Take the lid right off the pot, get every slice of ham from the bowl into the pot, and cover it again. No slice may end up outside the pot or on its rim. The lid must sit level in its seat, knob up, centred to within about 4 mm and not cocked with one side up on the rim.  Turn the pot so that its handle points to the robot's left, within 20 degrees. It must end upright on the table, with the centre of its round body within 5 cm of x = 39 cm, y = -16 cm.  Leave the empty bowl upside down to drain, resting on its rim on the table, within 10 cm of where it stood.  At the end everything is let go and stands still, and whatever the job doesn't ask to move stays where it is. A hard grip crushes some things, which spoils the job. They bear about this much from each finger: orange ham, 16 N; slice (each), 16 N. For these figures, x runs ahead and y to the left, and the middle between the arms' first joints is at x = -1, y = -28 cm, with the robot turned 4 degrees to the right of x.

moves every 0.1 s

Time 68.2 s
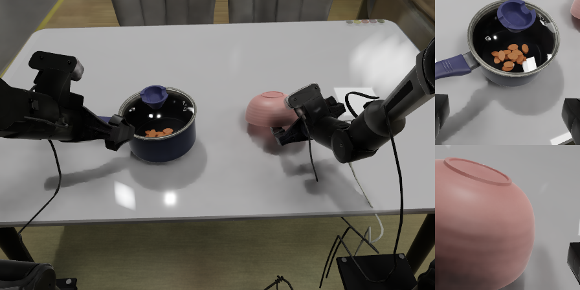C547 R542626389474552581589480541092 L449591350524573564593501463090

R508510478490512517500 L499504502
R511510471490511514500 L500503503
R514506464491509509500 L500503503
R516503461492507505500 L500503503
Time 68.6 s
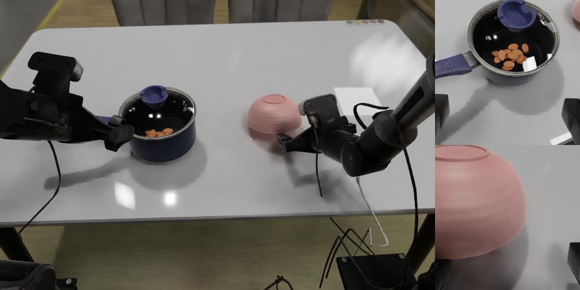C547 R546628380477557579595497530092 L449591349525573564593501463090

R516501463494505502500 L500503503
R515502464494503500500 L500503503
R511495471497502500500 L500502503
R509489477499502500500 L500501502
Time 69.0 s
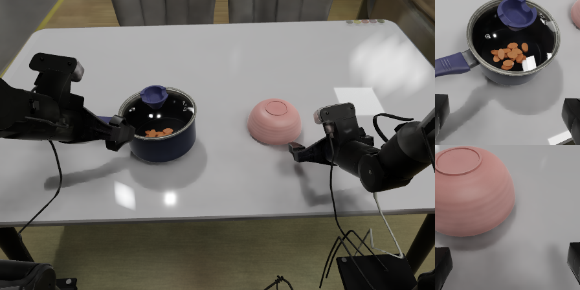C547 R550625370479558579597499526092 L449591350525573563593500464090

R506493484
R503494488499500499500
R501494490500499499500
R500494491
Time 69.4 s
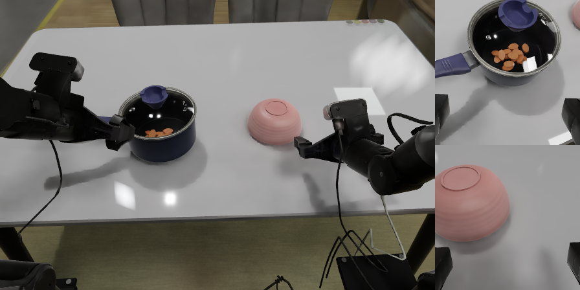C547 R552619368480553582597501524092 L449591350525573564593500464090

R500496492500498498500
R500499493
R500501493499499498500
R500501493
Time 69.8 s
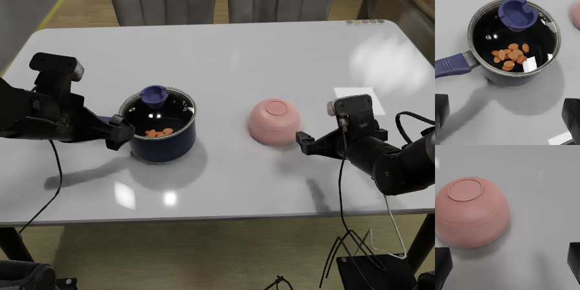C547 R552615368479550584597500524092 L449591350525573564593500464090

R500502493499499498500
R500502494
R499505495498498498500
R498507495497498497500
